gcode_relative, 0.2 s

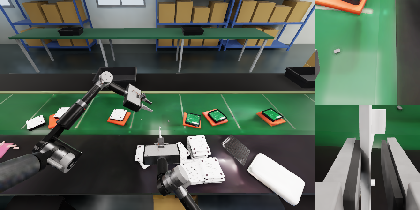R 550 -16 158, 89 1 -46, 3 -100 4, 9. L 742 43 221, 6 -77 -63, -100 -8 -1, 58. Base. Head 0 42. Camera 144 -1 771, 74 0 -67, 0 -100 0

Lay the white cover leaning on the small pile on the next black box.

T1 G91 G1 X-0.4 Y-11.3 Z1.7 A14.7 B-0.1 C-10.0 S0.0
T2 G91 G1 X0.0 Y0.0 Z0.0 A0.0 B0.0 C0.0 S58.2
